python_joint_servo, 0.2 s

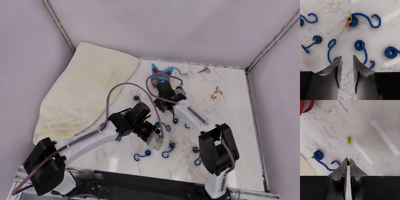R joints 28 118 86 -30 9 77, 426 -55 54, 48 11 -87, -66 -61 -44, 5. L joints -46 101 70 -25 38 71, 243 -54 107, -15 -74 -65, -82 46 -34, 20. Camera 54 -30 864, 44 2 -90, 6 -100 1
right.servo_j([0.492, 2.061, 1.506, -0.529, 0.150, 1.349])
right.gripper.move(0.005)
left.servo_j([-0.795, 1.766, 1.218, -0.443, 0.670, 1.236])
left.gripper.move(0.020)

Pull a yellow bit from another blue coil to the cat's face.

right.servo_j([0.491, 2.136, 1.512, -0.304, 0.248, 1.329])
right.gripper.move(0.000)
left.servo_j([-0.779, 1.854, 1.341, -0.526, 0.701, 1.258])
